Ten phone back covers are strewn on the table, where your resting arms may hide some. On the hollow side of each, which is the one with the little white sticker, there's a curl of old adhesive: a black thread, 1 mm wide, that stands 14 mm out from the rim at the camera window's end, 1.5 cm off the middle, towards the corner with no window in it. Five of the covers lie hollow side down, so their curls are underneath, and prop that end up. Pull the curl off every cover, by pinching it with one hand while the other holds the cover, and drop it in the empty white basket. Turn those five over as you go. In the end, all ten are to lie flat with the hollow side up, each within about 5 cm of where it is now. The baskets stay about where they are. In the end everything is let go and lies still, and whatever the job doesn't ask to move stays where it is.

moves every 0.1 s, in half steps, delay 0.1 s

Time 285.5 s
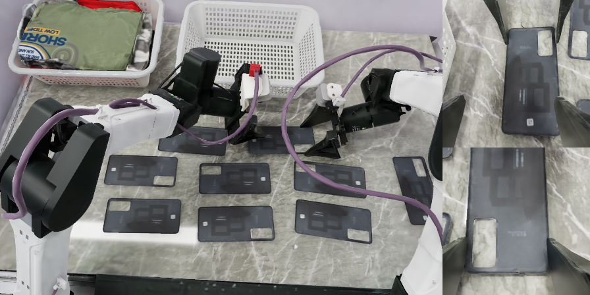C563 R548669346410543497498503600075 L524651349593536506503508400085

R490502501502500506490 L491510481498508498500
R492502501 L491510481498506498500
R494502498 L491510481498506498500
R496502498 L491510481498506498500
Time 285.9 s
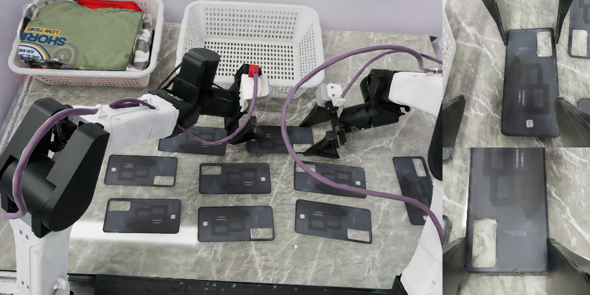C563 R548669346409542498498502600075 L524651349593536505502509400085

R496502498 L491506485496506498500
R496502498 L495496492
R496502498 L500490496
L502490498
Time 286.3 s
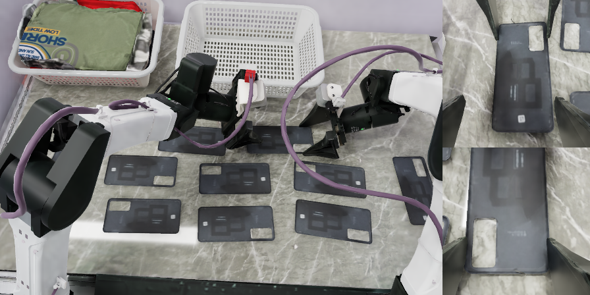C563 R548669346409541498498501600075 L523653347593536502500506400085

L502492498
L502494498
L502494500
L500494500
L502494500
L500494500
L500494500
L500494500
L500496500
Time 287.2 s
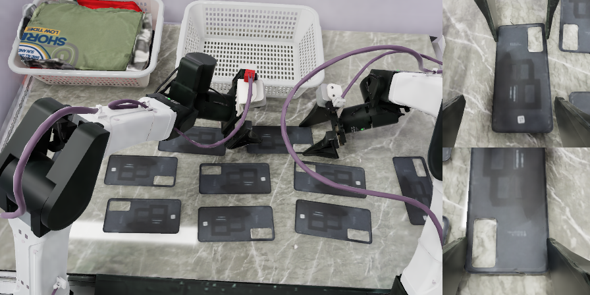C563 R548669346409541498498501600075 L523653347594535502500506400085

hold
hold
hold
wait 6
R498502498498500500514
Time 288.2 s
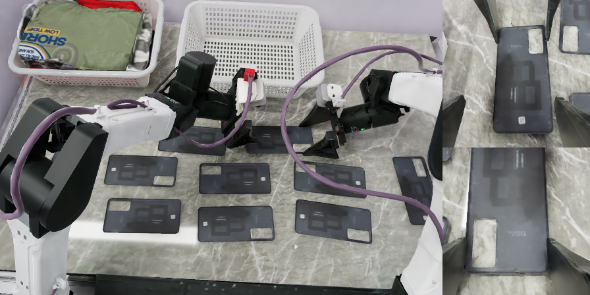C563 R548669346409541498498501600075 L523652347594535502500507400085

R498502498500500500512
R498502498500500500510
hold
hold
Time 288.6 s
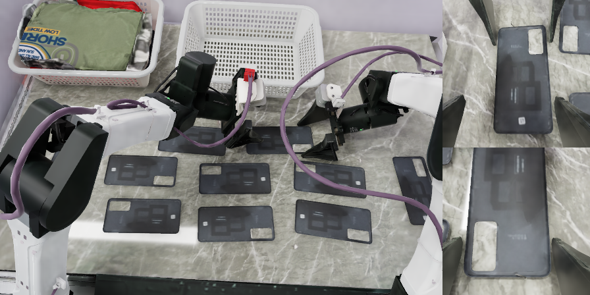C563 R547669346408540498498501600085 L523652347594535502500507400085

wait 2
L506502498
R502500500 L512502497
R502490502502500498500 L528508498498500502500
R502480504504500498500 L542512503
R504458504508502497500 L556530502494500504500
R504436502510502495500 L566548504490500507500
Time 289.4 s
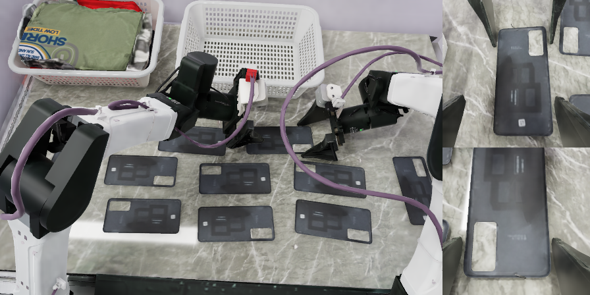C563 R547669346408540498498501600085 L525652347594535502499508400085

R510418495509508487500 L548574503485500509500
R516402493507514480500 L526588500481498511500
R522394502508526473500 L510576499483496511500
R525394518512538469500 L506560502487496509500
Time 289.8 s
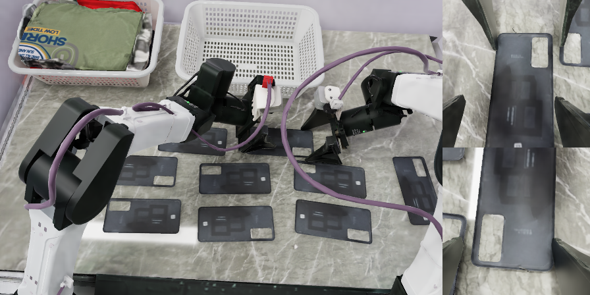C563 R549666342413548498500505600086 L531659346593538499498504400085

R527406536514550469500 L508538503490496507500
R527418548514560471500 L510528503492498505500
R521426567519566479500 L510526503494498504500
R515428579523568486500 L510524503494498504500
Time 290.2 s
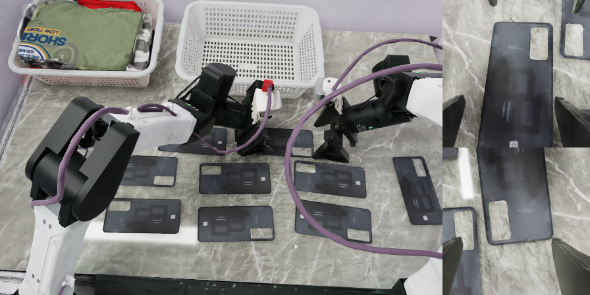C563 R553660341425565513521505598086 L531662346592539499499501400085

R505442578522558495500 L510524503494498502500
R499450574520548499500 L510524501494498502500
R498468560516532503500 L508522499494500502500
R497484544510518505500 L508512499
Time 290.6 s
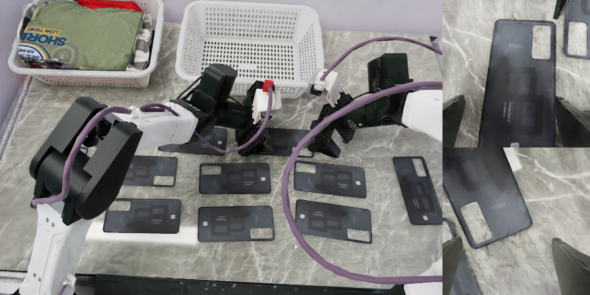C563 R554661346438572530546502589086 L531665347592540499499499400085

R498488534509510507500 L506500500
R496492526507504508500 L504494502
R496478526511500507500
R494464528515498509500
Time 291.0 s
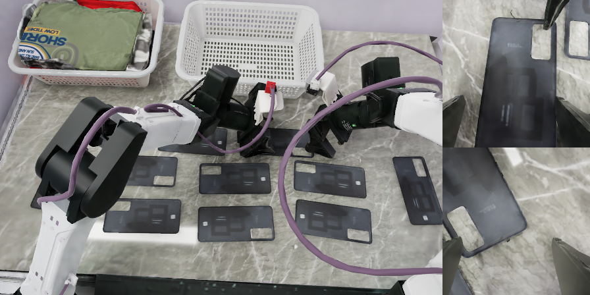C563 R555666347441574531552506585086 L532666347591540499499498400085

R492456531519498509500
R492452531519498509500
R492452531519498509500
R492452529519498509500
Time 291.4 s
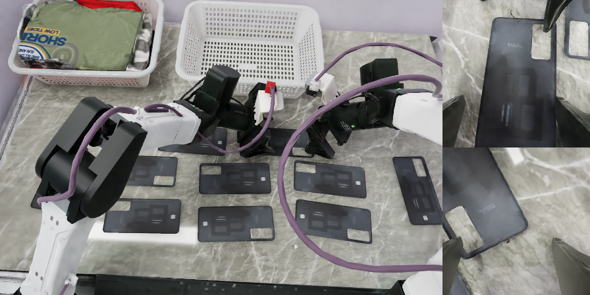C563 R555667347441574531552506585086 L532666347591540499499498400085

R494454528519498509500
R494456524517498507500
R495458518515498507500
R497464514510498505500
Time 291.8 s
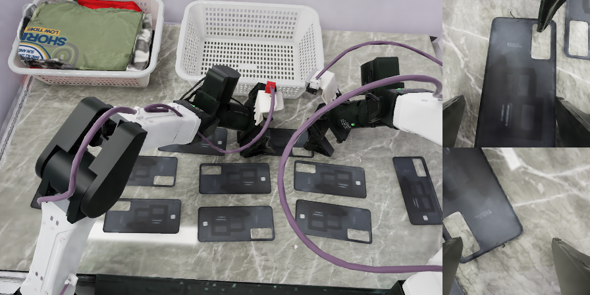C563 R554665349439572533551504586086 L532666347591541499499498400085

R499474512506500504500
R499488508
hold
R504506498
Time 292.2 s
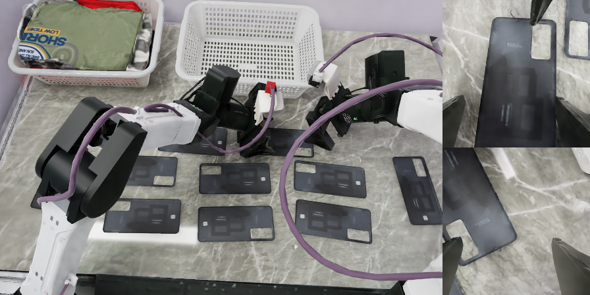C563 R553661351437569536551501586086 L532666347591541499499498400085

R504506496
R502506496
R502506496
R504506496
R504506496
R502506496
R502506496
R502506498
R502506498 L498502500500502500500
R502506498 L494504500500506500500
R502504500 L494508496498510500500
R502504500 L494512494498514500500
R502504500 L493516490498512500500
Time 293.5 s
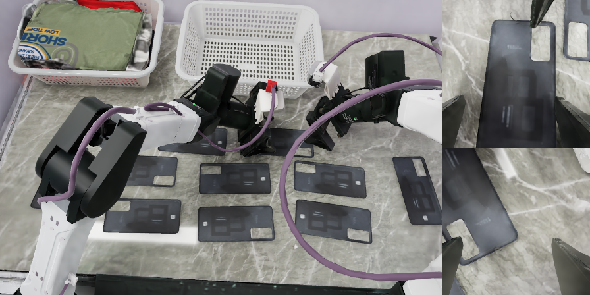C563 R553661351437569536551502586086 L532665347591540497497499400085

R502504500 L493524490496512500500
R502504500 L491526489496508500500
R502504500 L491526493494506500500
R502504500 L492522495
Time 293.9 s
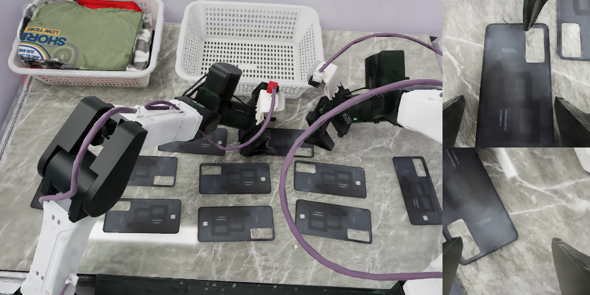C563 R553661351437569535551502586086 L533665346591540493493499400085

R502504500 L492520497
L490520497
L490518499
L492510501
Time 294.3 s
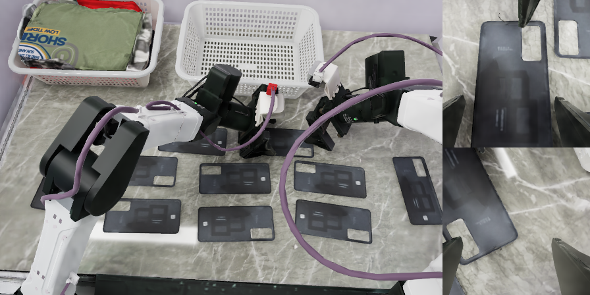C563 R553661351437569536551502586086 L533666345591540492492498400085

L494504500
hold
hold
hold
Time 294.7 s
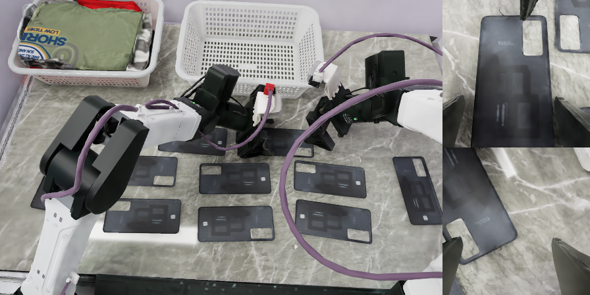C563 R553661351438570536551502586086 L532667345591540491492497400085

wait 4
L500504498
L500508498
L500514496
L498520496498500502500
L498522494
L498524494496500504500
L498520496
L500514496
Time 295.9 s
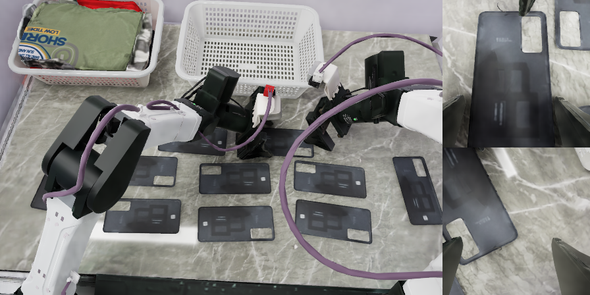C563 R553661351438570535551502586086 L531669345591540491491496400085

L500510498
L500508498
L500506500
L500506498
L500506498
L500506500
L500506500
L498506500
L498506500
L498506500
L500506500
R500504498 L500506500
R502506494500504500500 L498506500
R503516490500508500460 L498506502500498500477
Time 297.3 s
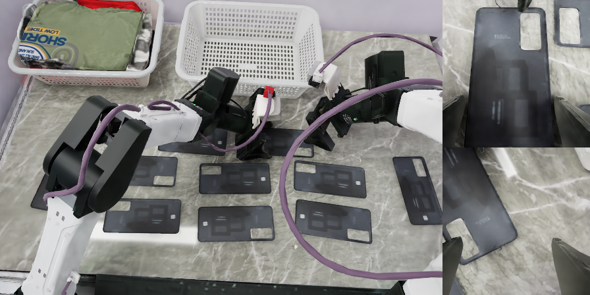C563 R553661351438570536551502586086 L531670345591541490491495400085

R503520486500512500460 L498504502500498500477
R503514490502512500460 L498506502500498500484
R502504498504510500477 L498506500500498502488
R500496504508508499481 L498506500500498502488
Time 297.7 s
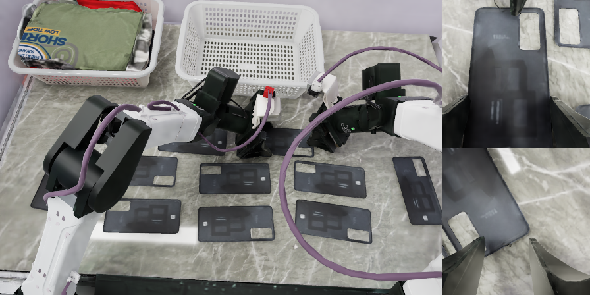C563 R554667347439571536555505584038 L531669345591540490491496400075

R498494504508506499492 L498506500500498502488
R498494502508504499500 L498506500
R498492504508504499500 L498506500
R499490508508502499500 L496506500
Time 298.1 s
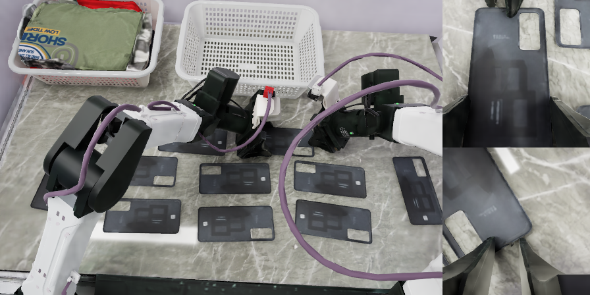C563 R554669347440571538557505582025 L532669345591540490491496400075

R496488506508502499500 L496506500
R496488506506500500500 L496504500
R496490504506500500500 L498504498
R498490504506500500500 L498504498
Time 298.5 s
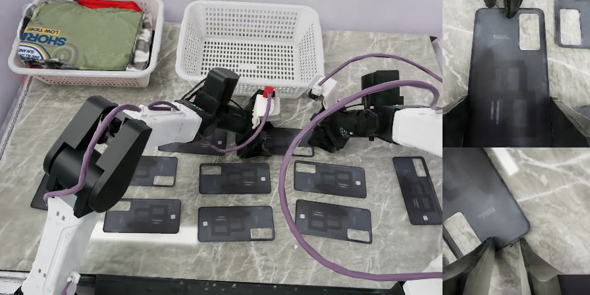C563 R554669347440570539558505581025 L532669345591540491491496400075

R496488504506500500500 L498504498
R498490504 L498504498
R498490504 L496504500
R500490504 L496504498
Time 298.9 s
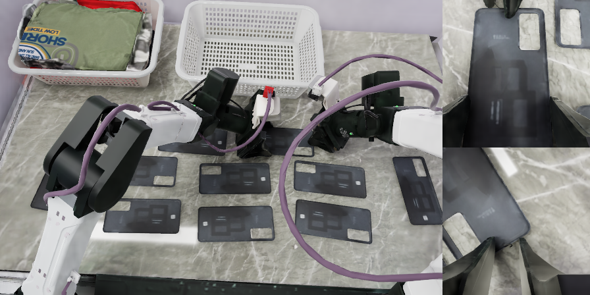C563 R554669347441570540558504581025 L532669345591540491491496400075

R500490502 L496504500
R500492500 L498504498
R498494498 L498504498
L498504498
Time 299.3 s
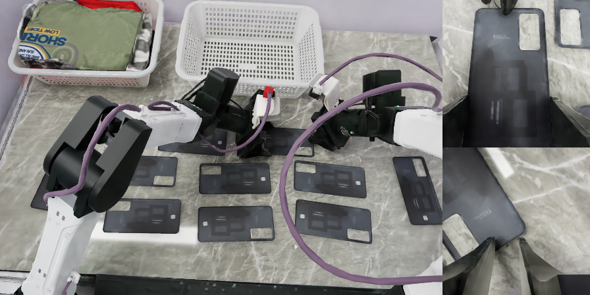C563 R555668348441569541559502581025 L532669345591540491491496400075

L498504498
R498502496 L498504498
R498502496 L498504498
L498504498
L498504498
L498504498
L496504500
L496504500
L498504500
L498504498
L498504498
L498504498
L498504498
L498504498
L498504498
R500500500500498500475 L498504498
R500500500500498500475 L498504498
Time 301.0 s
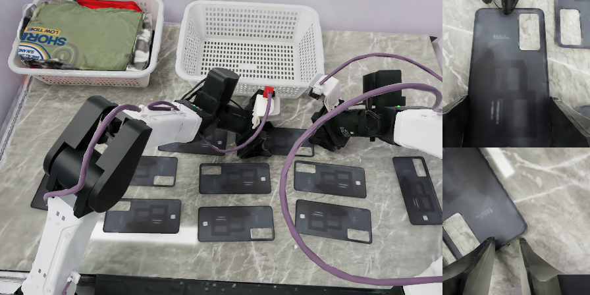C563 R555668348441570541559502581021 L532669345591540491491496400075

R500500500500500500485 L498504500
L496504500
L496504500
L498504500
R498498500 L498504498
R498498502 L498504498
R497488508504498502499 L498504498
R495478514508498501499 L498504500
R492462525514496503499 L498504500
R488444535520496507499 L498504500
R487424545529494508499 L498504500
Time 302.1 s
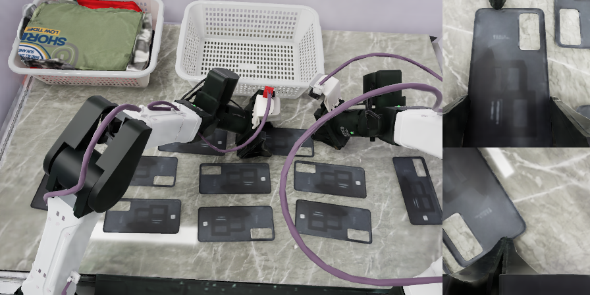C563 R555668348441570541559502581002 L532669345591540490491496400075

R484408555535492510499 L498504500
R489392567541492509499 L498504498
R495388573543494509499 L498504498
R511408567534496506499 L498504498
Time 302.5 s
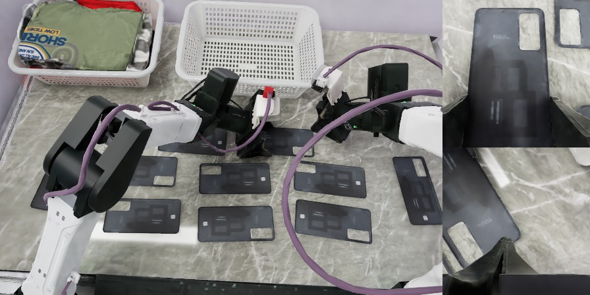C563 R553660351438564545557497582002 L532669345591540490491496400075

R524424559526496504499 L496504500
R529442550522498502499 L496504500
R533456540516498501499 L498504500
R528472528510498499499 L498504498
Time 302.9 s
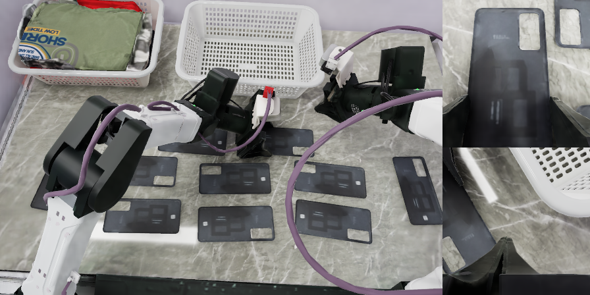C563 R554650357436558550556491582002 L532669345591540490491496400075

R520478523508498497499 L498504498
R516480523510498497499 L498504500
R513486521508498497499
R513488519508500497499
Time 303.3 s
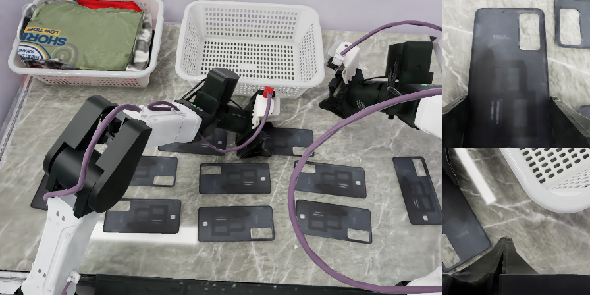C563 R556649358435557550555490583002 L532669345591540490491496400075

R513488521508500497499
R514486523508500497499
R511488521508500499499
R507496514
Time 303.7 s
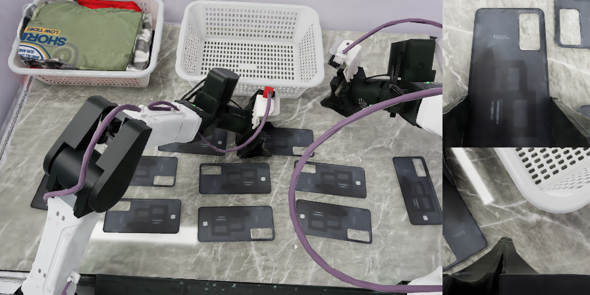C563 R557647359435556551555488582002 L532669345591540490491496400075

R502508504
R498510502
R498508502
R500504502
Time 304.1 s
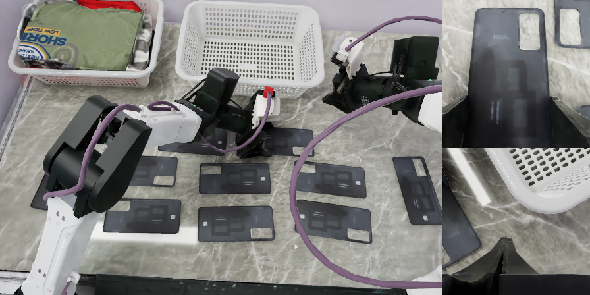C563 R558647360435556552555488582002 L532669345591540490491496400075

hold
hold
hold
hold
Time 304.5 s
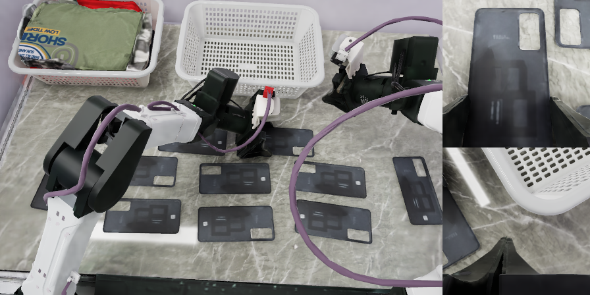C563 R558647361435555552555487582002 L532669345591540490491496400075

R500502496
R500504496
R489492493496502500499
R477480492
R458452495490510505499 L498502500498500500514
R442424500486518507499 L498502500498500500511
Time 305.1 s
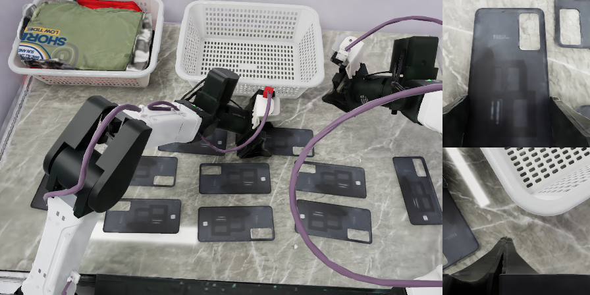C563 R557647360435555552555488582002 L532669345591540490491496400075

R424394529487536509499 L498502500498500500510
R420374558491550509499 L500504496
R426392595493568509499 L500504496
R436424621493580511499 L500504494
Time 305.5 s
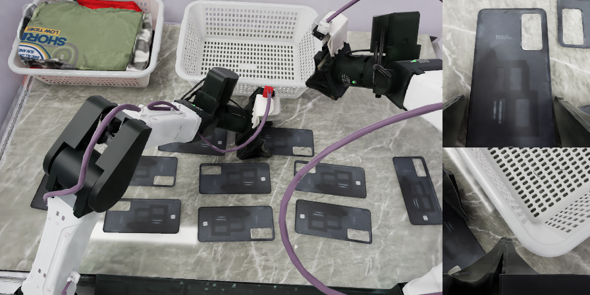C563 R545634366438555556564493577002 L531669345591540491492497400084

R443486634487586511499 L500500496
R449536632483586513499 L502498496
R459566611482574507499 L502488498500502500500
R468568592484562503499 L502478498502502498500
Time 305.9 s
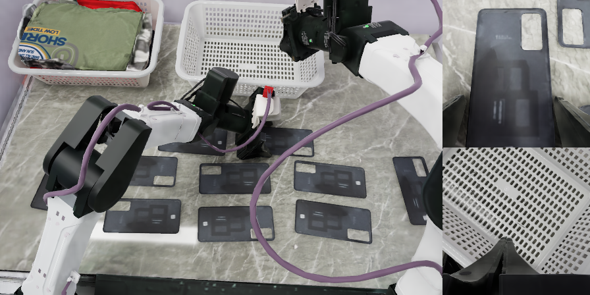C563 R532631385455555571584499554002 L531669345591540491492497400084

R485566567482546497499 L504456502506502496500
R495568546481532493499 L506434504510500493500
R502556524481522493499 L498410506511498491500
R503548508483516493499 L491386509513496487500
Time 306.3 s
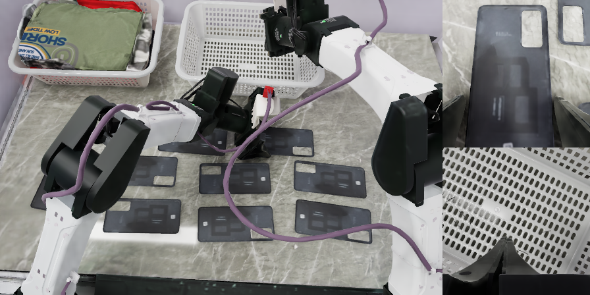C563 R528644396468561572592503539002 L530669345590542493493497400084

R502522500490512495540 L461372513509488485500
R500500500496510496540 L437358516507480483500
R500488500500510496540 L402352527503466486500
R498484504502510496520 L380352534499452486500
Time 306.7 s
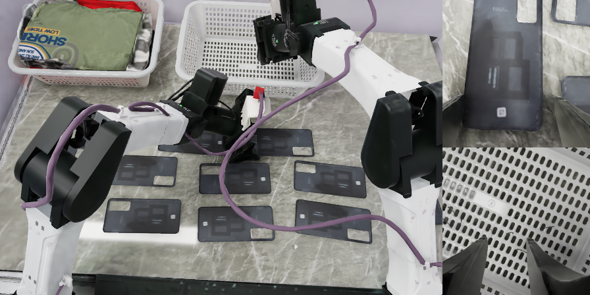C563 R529651396470567568593504536041 L520667343588548499502494400085

R498486504502508496516 L374358535497442488500
R498488502502508496508 L374368533495438486500
R496492500502506498500 L384372536497434484500
R498500498 L388374538499430482500
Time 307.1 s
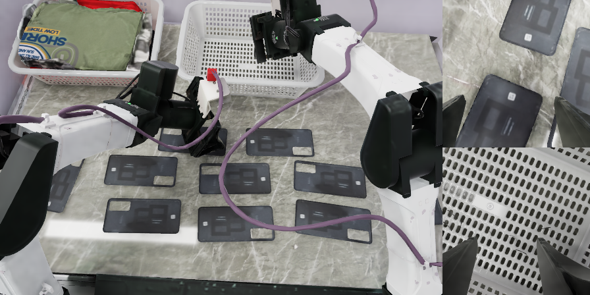C563 R529649397473566570594503534058 L496657346581553523533490406085

L392376539501428480500
L396374539502426478500
L398374537504424476500
L398378535506424474500
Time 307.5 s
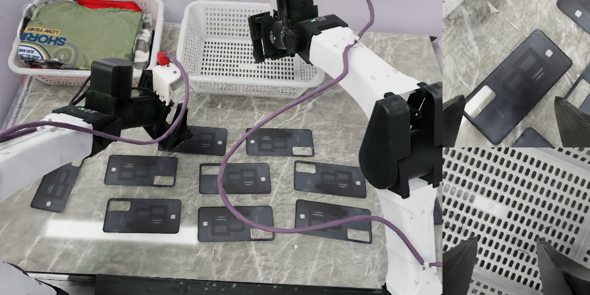C563 R528649397474566570594502533058 L475650348566557548566486426085

L402382529510424471500
L401388525512424469500
L403394517514422469500
L403396513516422467500
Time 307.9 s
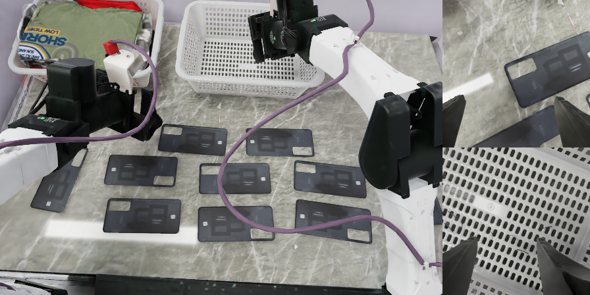C563 R528649397474566570594502533058 L456644348544559568589483457085

L402404503518422465500
L402412497520422465500
L405428486520422465500
L406438478522424466500
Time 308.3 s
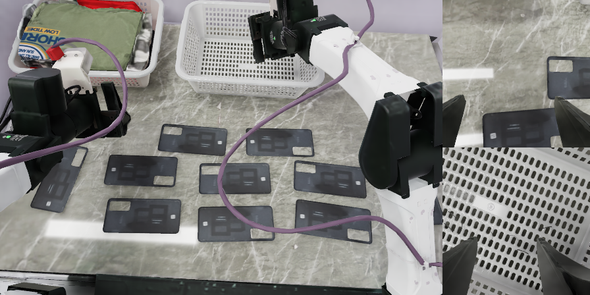C563 R528649397474566570594502533058 L438641343518559579597477495085

L420450477522430468500
L428456477524436470500
R500496502 L453452493524452474500
R500494502 L472448504526466476500
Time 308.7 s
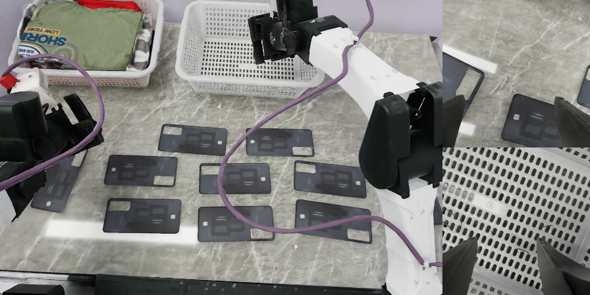C563 R529649396474567570594502533058 L423644333493561579592473529085

R498494502 L492438523529480480500
R498494502 L504434530531490482500
R498494502 L510430535531496484500
R500494502 L513428537533498486500
